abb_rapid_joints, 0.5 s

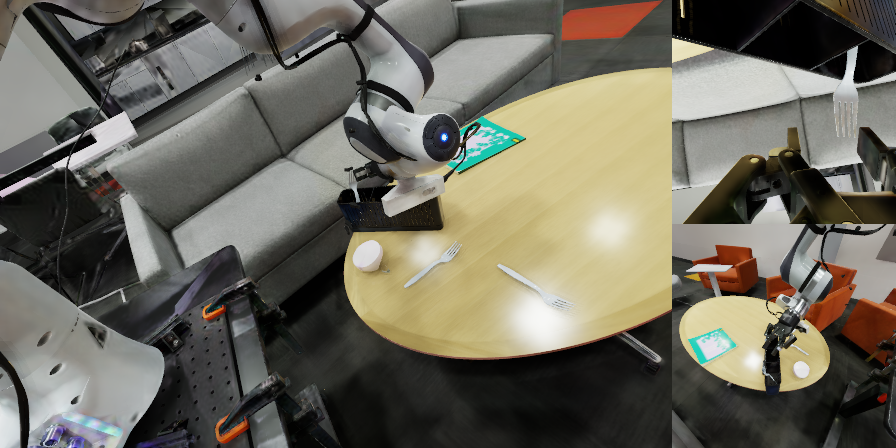R joints 20 57 -11 -98 90 114 -144, 572 297 178, -4 85 -52, -99 4 13, 48. Camera 321 -388 618, 13 79 -60, 85 -40 -33
MoveAbsJ [20.3,57.2,-10.8,-98.4,90.3,114.2,-143.7], vmax, fine, tool0;
g_MoveTo 47.9;

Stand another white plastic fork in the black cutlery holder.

MoveAbsJ [21.3,56.4,-17.1,-98.9,82.6,116.3,-140.5], vmax, fine, tool0;
g_MoveTo 48.1;
